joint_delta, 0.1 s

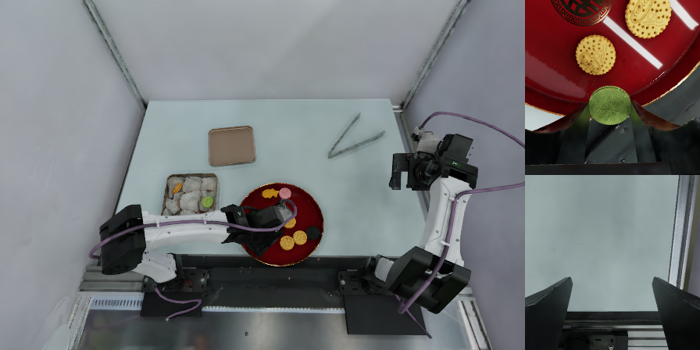R joints -28 69 67 -57 -15 -23, 254 -399 201, 56 1 -83, 1 -100 0, 85. L joints -71 84 52 -38 -8 -19, 107 40 71, 24 -29 -93, -76 -65 0, 42. Camera -169 6 959, 51 3 -86, 2 -100 -2

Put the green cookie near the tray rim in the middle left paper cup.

L606412494411559657489
